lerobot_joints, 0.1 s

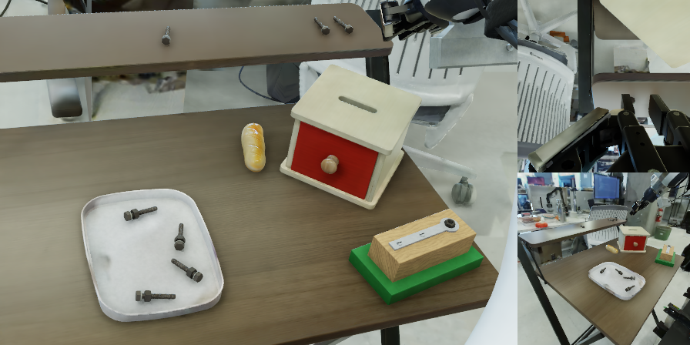R joints -9 43 -9 -87 65 157 -79, 800 -215 192, 64 12 -76, -17 98 1, 24. Camera -97 213 690, 74 -22 -63, -17 -98 15
{"j1.pos": -9.0, "j2.pos": 42.9, "j3.pos": -8.6, "j4.pos": -87.3, "j5.pos": 64.7, "j6.pos": 157.1, "j7.pos": -79.0, "grip.pos": 26}

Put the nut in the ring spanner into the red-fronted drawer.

{"j1.pos": -2.9, "j2.pos": 36.4, "j3.pos": -15.3, "j4.pos": -97.3, "j5.pos": 56.3, "j6.pos": 156.4, "j7.pos": -68.5, "grip.pos": 26}
